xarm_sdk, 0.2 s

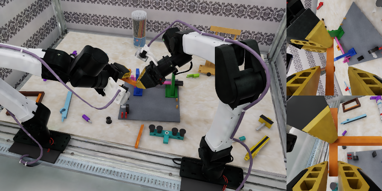R 173 -22 195, -35 76 -54, 92 17 -35, 14. L 162 28 206, 66 -52 -54, -40 37 -84, 45. Camera -433 -181 755, 69 17 -70, 23 -97 -1
right.set_servo_cartesian([173.0, -21.8, 194.9, -147.1, -49.8, 74.4])
right.set_gripper_position(124)
left.set_servo_cartesian([162.5, 28.4, 206.4, -122.8, 2.3, -129.6])
left.set_gripper_position(413)

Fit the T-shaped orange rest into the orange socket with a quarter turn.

right.set_servo_cartesian([173.0, -21.7, 194.9, -147.2, -49.8, 74.4])
right.set_gripper_position(0)
left.set_servo_cartesian([166.5, 20.9, 207.4, -121.6, 1.5, -129.3])
left.set_gripper_position(412)
